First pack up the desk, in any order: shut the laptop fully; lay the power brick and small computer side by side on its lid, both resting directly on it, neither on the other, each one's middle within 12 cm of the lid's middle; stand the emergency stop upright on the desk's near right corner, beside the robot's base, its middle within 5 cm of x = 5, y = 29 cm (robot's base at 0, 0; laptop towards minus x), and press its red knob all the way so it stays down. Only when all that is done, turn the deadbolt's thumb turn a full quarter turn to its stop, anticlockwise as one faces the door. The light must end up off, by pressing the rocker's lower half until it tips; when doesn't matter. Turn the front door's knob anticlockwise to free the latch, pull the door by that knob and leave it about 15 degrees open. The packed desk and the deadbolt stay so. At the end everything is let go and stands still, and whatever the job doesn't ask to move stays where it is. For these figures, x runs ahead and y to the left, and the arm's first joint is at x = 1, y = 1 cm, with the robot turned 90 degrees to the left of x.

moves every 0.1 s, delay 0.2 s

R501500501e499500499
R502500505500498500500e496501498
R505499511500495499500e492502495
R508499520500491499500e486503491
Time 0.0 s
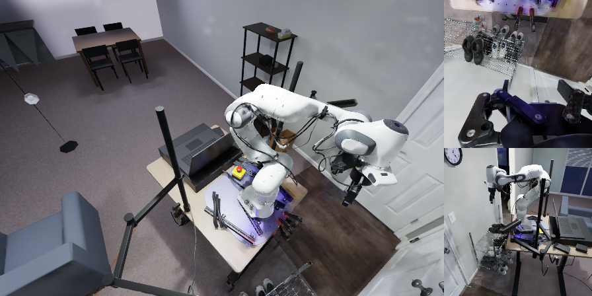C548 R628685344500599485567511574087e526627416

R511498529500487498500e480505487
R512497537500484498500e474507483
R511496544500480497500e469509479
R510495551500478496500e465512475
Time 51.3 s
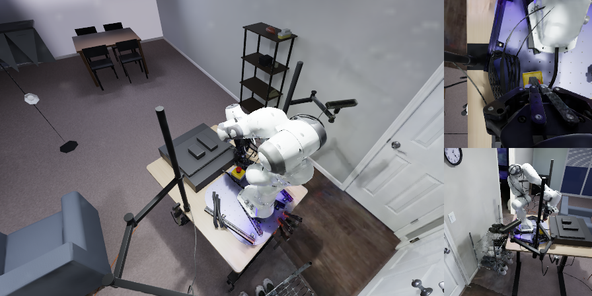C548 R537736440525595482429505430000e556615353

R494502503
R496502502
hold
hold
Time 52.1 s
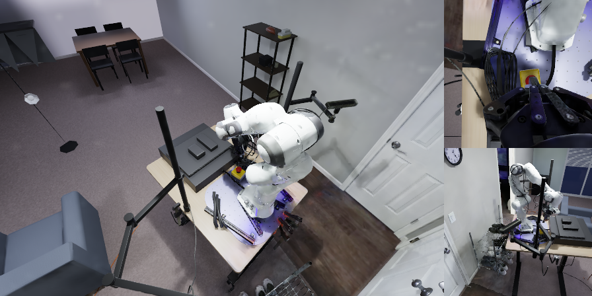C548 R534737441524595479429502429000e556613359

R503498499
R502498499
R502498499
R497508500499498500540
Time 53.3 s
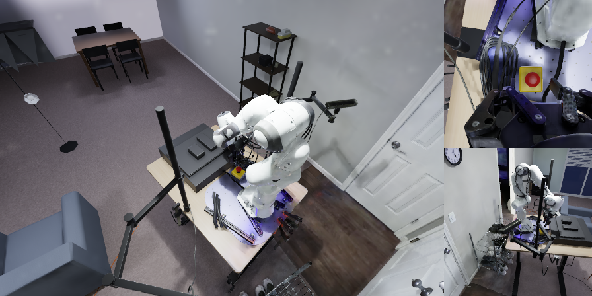C548 R530751442531593480440503420071e553611375

R488517505495499502500
R492509504497500502500
R495505504
R497504503
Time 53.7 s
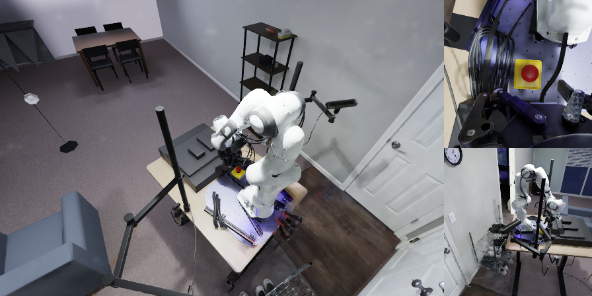C548 R525758442532592476443498418087e551611390

R497504502
R498504501
R498504501
R498504500
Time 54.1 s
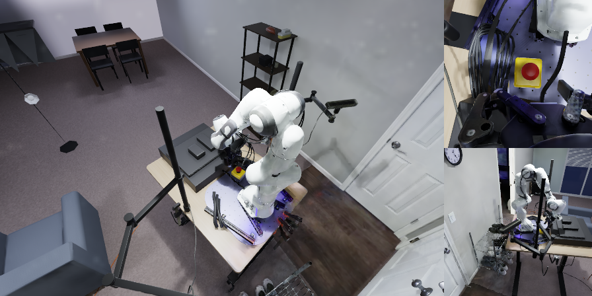C548 R525758443531592476442498418087e551611391

R498503500
hold
hold
hold
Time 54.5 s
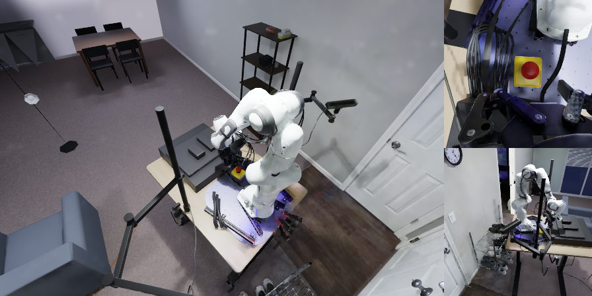C548 R524759443530592475442497418087e551611393

hold
R501498500
R501498500
R501498500
R501498500
R501498500
R505505499503502499500
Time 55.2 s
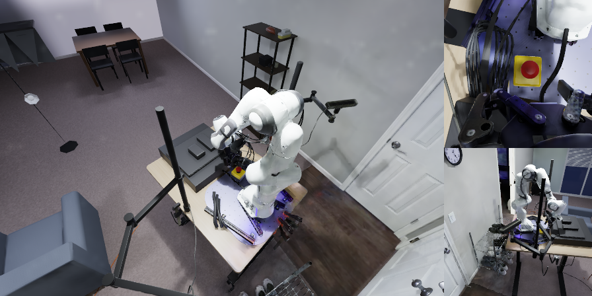C548 R524760443530592474443496418087e551612393

R509511497505505499500
R511517495505505499500
R513522492504506499500
R512524491503505499500
R509525491502504499500
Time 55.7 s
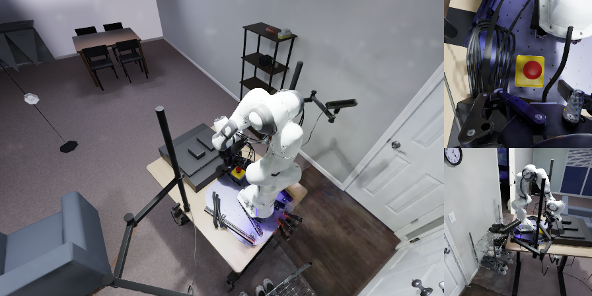C548 R525762443530593477442498419087e551612394

R508526491501504499500
R507527491500504499500
R506527491500504499500
R506527491500504500500
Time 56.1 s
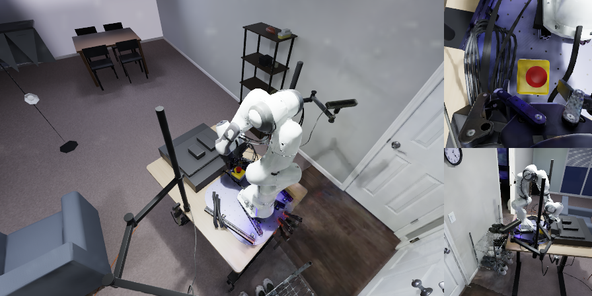C548 R528767442530593479441501419087e552612397

R505524492500504500500
R504520492500504500500
R503513493500504500500
R502509494500504500500
